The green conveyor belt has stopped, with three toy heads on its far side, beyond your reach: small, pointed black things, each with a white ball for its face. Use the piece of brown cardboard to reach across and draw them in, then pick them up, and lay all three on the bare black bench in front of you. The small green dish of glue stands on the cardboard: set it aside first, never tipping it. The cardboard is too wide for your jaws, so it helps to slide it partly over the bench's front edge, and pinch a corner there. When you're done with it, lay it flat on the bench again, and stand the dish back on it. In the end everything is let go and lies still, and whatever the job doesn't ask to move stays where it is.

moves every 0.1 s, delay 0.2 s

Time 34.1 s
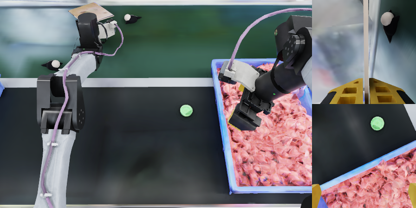C559 R548623324462591514543504590092 L433658440467525591502597474003

L498497500
L498497500
L498497500
L499497500
L499497500
L499497500
L499515501496500500498
L498533502492501500498
L498539504491501500498
L498539505491501500498
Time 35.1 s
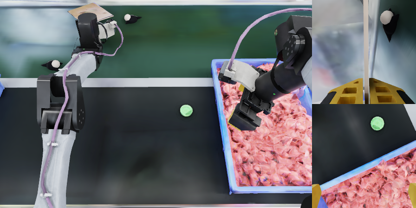C559 R548623324462591514543504590092 L432659440466526590502596474003

L500520506494502499498
L500508506496502500499
L500508503496502500498
L499508501497501500498
L499506498495501500498
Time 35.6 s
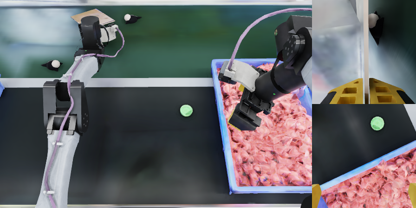C559 R548623325462591514543504590092 L432666443466529589502595470003

L499503495493501500498
L499496486487502499499
L500489478481502499499
L500480462475502499499
L500477451471502500499
L501479441472502500499
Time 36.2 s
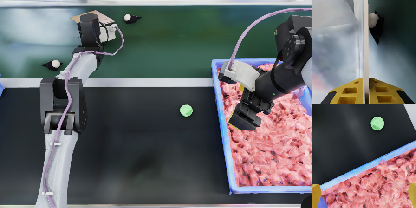C559 R548623325462591514543504590092 L432664439466536587503593463002

L502481438474502499499
L503487440480502499499
L503491444485502499499
L503494448491502499499
L503496450494502499499
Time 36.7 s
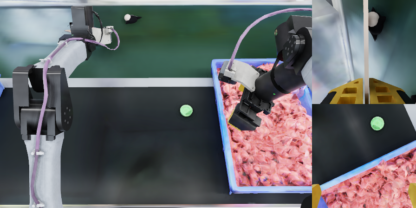C559 R548623325462591514543504590092 L431658418465558574503580439003

L504497450496502499499
L505497449497502499499
L507498447497502499499
L508497446498503499499
L507496450498503499499
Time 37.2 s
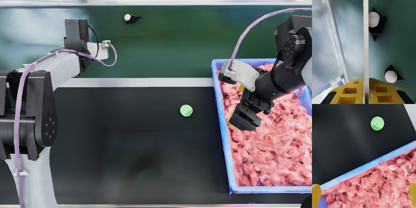C559 R548623325462591514543504590092 L431658399465562571505576436002

L506495455
L506496465
L506496472
L506480485505502500499
L506465494511502500499
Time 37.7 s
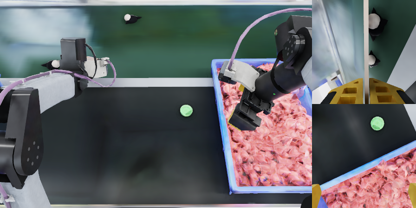C559 R548623325462591514543504590092 L432659382466562570505576435002

L509454504517502500499
L511444514523502500498
L521452531523504501498
L528465542521505501498
L538479558517507501498
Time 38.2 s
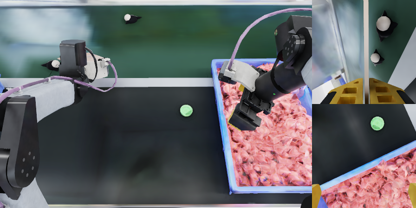C559 R548623325462591514543504590092 L434653382467556576504582442003

L544491570514508501498
L546496572513508501498
L546493571513508501498
L543493566512508501498
L539495562510507501498
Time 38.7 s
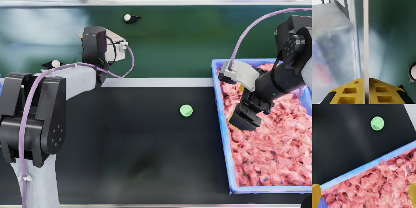C559 R548623325462591514543504590092 L449653406474544586500589455003

L534503553507506501498
L530511547504506501498
L523514535501505502498
L518513528500505502498
L513504518500504502498
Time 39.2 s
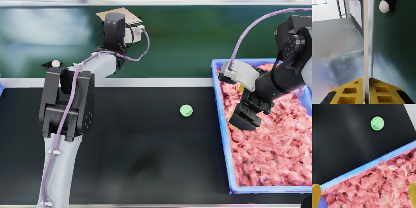C559 R548623325462591514543504590092 L461654431479532592499594467003

L511494514502504501498
L509492508501504501498
L509493505501504501498
L508497502500504502498
L508500502499504502498
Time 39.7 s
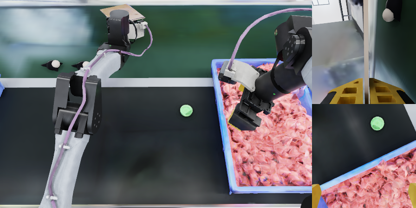C559 R548623325462591514543504590092 L463655437479530593499595469003

L508501502499503502498
L508500502499503501498
L508500501500503501498
L507500500500503501498
L505500500
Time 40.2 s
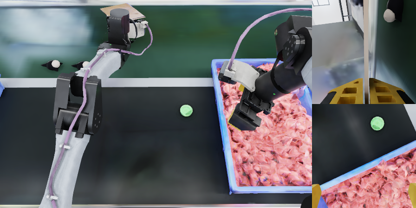C559 R548623325462591514543504590092 L464655438479530593498595469003

L502499500
hold
hold
hold
hold
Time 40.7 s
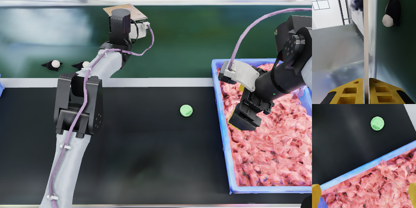C559 R548623325462591514543504590092 L466655438482531593497595468003

L499517501498500500498
L500534502495500501498
L500544505494501501498
L500544507493501501498
L499524507496501500498
L498508506498500500498
L497507502
L497506501497500500498
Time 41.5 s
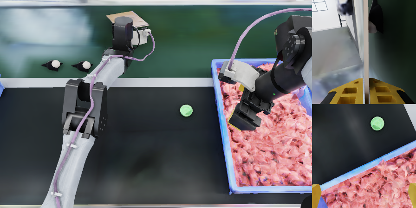C559 R548623325462591514543504590092 L467666440483532593496594466003

L496504497495500500498
L496502494494499501498
L496496485489499502498
L495490476484499502499
L493482460477498503499
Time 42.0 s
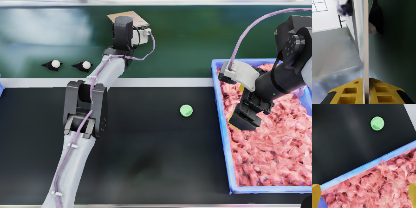C559 R548623325462591514543504590092 L467666440483533593496594466002

L493477447473497504499
L493479440473496503499
L494480438476496503499
L493485441482496502498
L490488444487495502498
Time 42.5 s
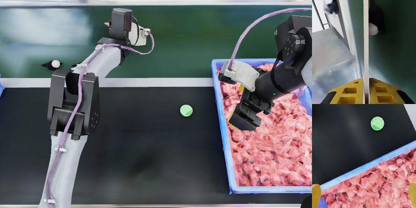C559 R548623325462591514543504590092 L466661426482553583493583445003

L488490448493495501498
L488492450495495501499
L488494449497496501499
L488495448498496501499
L488495445499496501499
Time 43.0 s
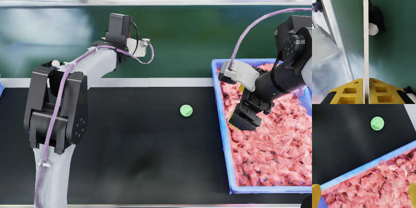C559 R548623325462591514543504590092 L465659407481562576493576436002

L488495445499496501499
L488495449498496502499
L488495454498496502499
L489495463499496501499
L490496469499496501499
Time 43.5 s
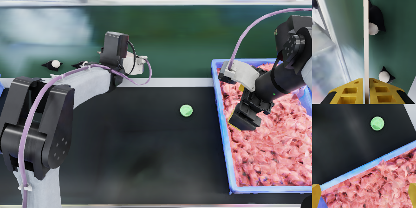C559 R548623325462591514543504590092 L464659388481562576493576436002

L490487476497496502499
L490477480495496503499
L492452483499496500499
L496428486503497498499
L504421476510499494498
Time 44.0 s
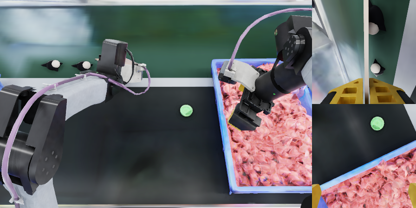C559 R548623325462591514543504590092 L463658381480564574492574434003

L511422466515500490498
L518453441514502487498
L521482425511504486498
L522502417510504486498
L523502419511503484498
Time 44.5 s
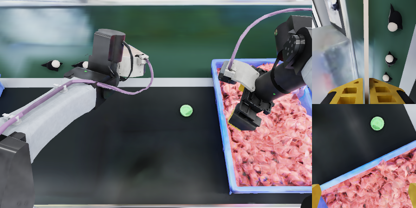C559 R548623325462591514543504590092 L469637369488557581495581442003

L521497421514501483498
L518494424515499482498
L519502428514498482498
L519512432513497481498
L516530442509497485498
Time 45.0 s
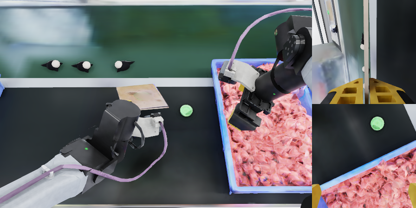C559 R548623325462591514543504590092 L484644333509553585497585447003

L511543452506496489498
L502533473506493491498
L497522486505492492498
L493507497505492491499
L491507498503494495499
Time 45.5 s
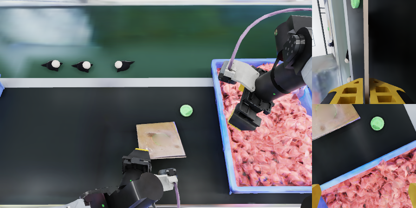C559 R548623325462591514543504590092 L495661309519548586498587452002

L490505499502496497499
L490503499501496498498
L490502499501496499498
L490502500500496500498
L490502500501496500498
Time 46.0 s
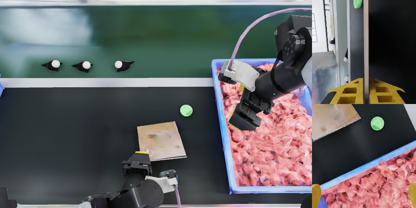C559 R548623325462591514543504590092 L495663309520545587504589454003

L490502500501497500498
L490501500501497500498
L492501500501497501499
L493500500500497501498
L494500500
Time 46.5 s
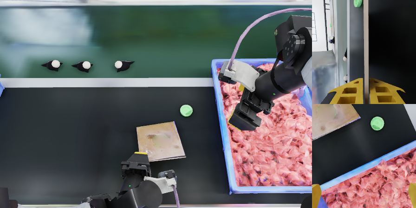C559 R548623325462591514543504590092 L495663309519544588506589454003

L496500500
L498500500
hold
hold
hold
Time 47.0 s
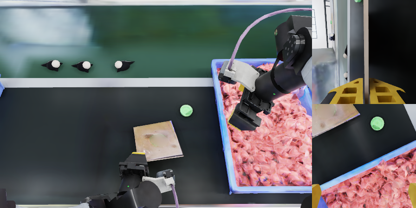C559 R548623325462591514543504590092 L493663309517544588506589454003

L500505498497501501530
L499511495493501501531
L501513493491501499521
L506511493489501496500
L509510493488502494500
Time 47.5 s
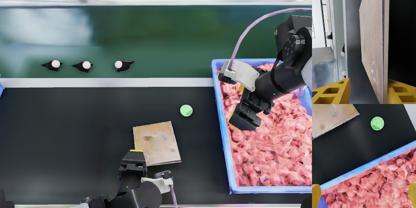C559 R548623325462591514543504590092 L491666308514547587503588452031

L511509493488502493500
L514504490489501492500
L513501488490500492500
L515498484491500493500
L516498481492501493500
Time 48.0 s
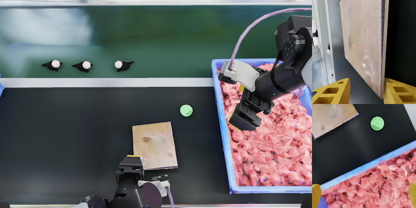C559 R548623325462591514543504590092 L489671304513557581504581442032

L518496483493502493500
L517495486495502493500
L511487490495502495500
L506481492495501497500
L506465493493502497500
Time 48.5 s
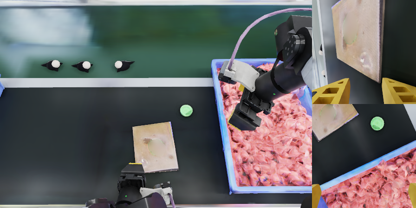C559 R548623325462591514543504590092 L491672298514563577505577436032

L509455492492503498500
L513454500490504495500
L513458508489504493500
L508477522486504492535
L507488531486505491535
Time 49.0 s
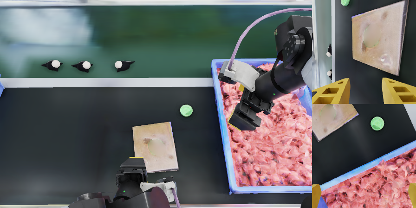C559 R548623325462591514543504590092 L493656298519564574511574433032

L505501543484505489519
L508506550483505486500
L508508562483504482500
L508505570484503478500
L508501576486501475500
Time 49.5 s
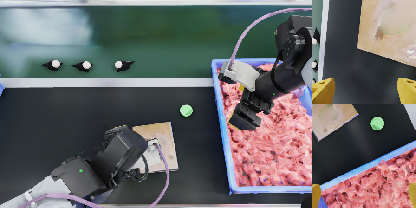C559 R548623325462591514543504590092 L483658313513578561526556421066

L508498580488501474500
L507498581489500474500
L504498581489499475500
L502499575489499476500
L500501568488499478500
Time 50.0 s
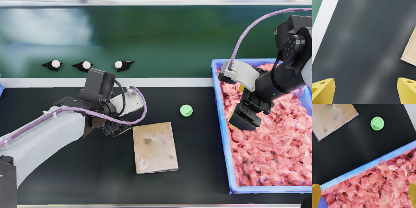C559 R548623325462591514543504590092 L475664342522587544549529418066

L499503560488499479500
L499504555487498480500
L500508549487498482500
L500512545487497483500
L501520541489498486500
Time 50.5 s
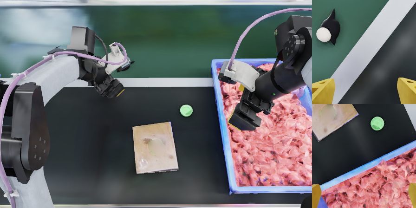C559 R548623325462591514543504590092 L469664371534586538561510422066

L502525539490499488500
L505525534493501491500
L507522530496502493500
L509512521498503493500
L509504517501503494500
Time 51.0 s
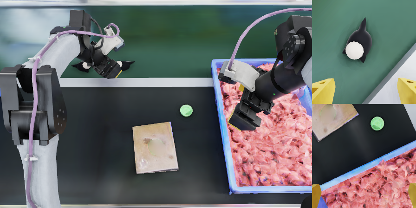C559 R548623325462591514543504590092 L466670390538586533566499425066

L509502510501503494500
L509504506500503494500
L509508504499503494500
L509509504499503494500
L509510503499503494500
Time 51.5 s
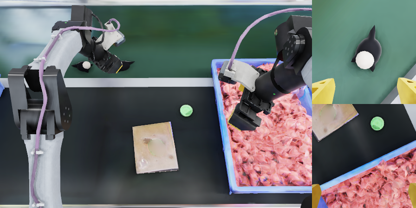C559 R548623325462591514543504590092 L466669395538586534566500425066

L508510503499503494500
L508508502500503494500
L506503502500502495500
L504498503502501496500
L502496503
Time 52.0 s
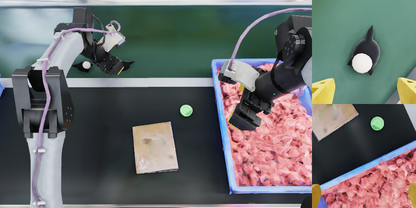C559 R548623325462591514543504590092 L468672394541586531565496424066

L500498503
L499498503
L498499501
hold
hold
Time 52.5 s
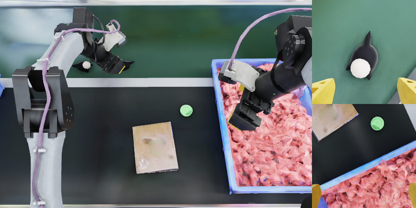C559 R548623325462591514543504590092 L469671395544584532564495423066

L499498500
L499496501
L499495501
L502504502498500501500
L504512503497500501500
L509515508
L513523509496500501500
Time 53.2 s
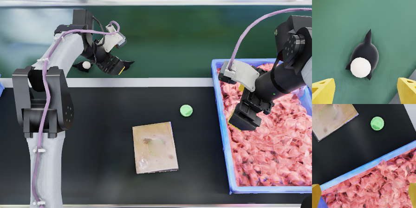C559 R548623325462591514543504590092 L469672396544584533565496424066

L513528507496500501500
L514528504497500502500
L513524500497501502500
L511520502
L507518504
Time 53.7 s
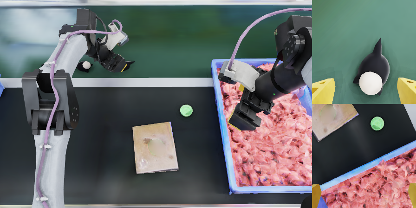C559 R548623325462591514543504590092 L471676400545583534565495424066

L506517504
L505515503499500502495
L505512503500500502495
L505511502500501502494
L505510501500501502494
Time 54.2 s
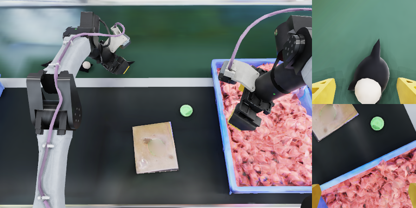C559 R548623325462591514543504590092 L472679401545583533565495424064

L505511500499501502494
L505511500499501502494
L504510500499501502494
L503508500499500502494
L500505500499500502494
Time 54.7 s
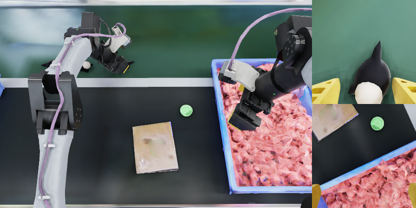C559 R548623325462591514543504590092 L473680401545583533565495424053

L498502500500500502494
L498499499500500501494
L498500498499500501494
L498500498499500500495
L498499498499500500495
